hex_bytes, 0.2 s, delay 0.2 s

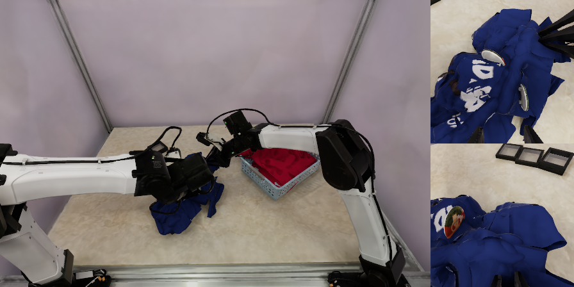R -42 550 544, -78 62 9, 19 9 98, 11. L -104 498 395, 2 75 66, 97 -16 16, 34. Camera 662, -1 65 76, 100 2 0

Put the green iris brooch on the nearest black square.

7E980D7FD8058077FDFFF7D68428148037ED816A42
